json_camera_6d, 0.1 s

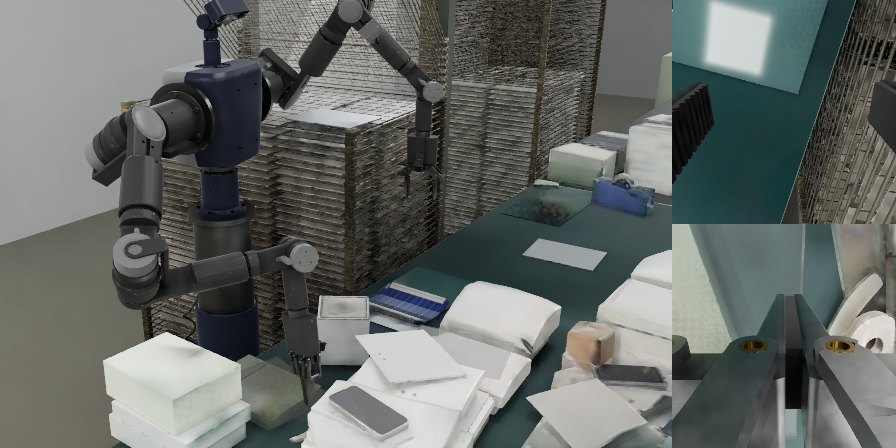R -57 378 1590, 11 97 22, 62 10 -78, 0. L 258 -80 2233, 0 95 32, -93 -12 34, 75. Camera 951, 0 -94 -34
{"right": {"position": [-0.057, 0.378, 1.590], "rotation": [0.774, -0.223, 0.592, 0.623, 0.101, -0.776], "gripper": 0.000}, "left": {"position": [0.258, -0.080, 2.233], "rotation": [-0.362, 0.300, -0.883, -0.932, -0.116, 0.343], "gripper": 0.075}}

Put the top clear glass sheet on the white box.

{"right": {"position": [-0.057, 0.380, 1.590], "rotation": [0.778, -0.222, 0.588, 0.618, 0.101, -0.780], "gripper": 0.000}, "left": {"position": [0.256, -0.080, 2.231], "rotation": [-0.361, 0.298, -0.883, -0.932, -0.116, 0.342], "gripper": 0.075}}
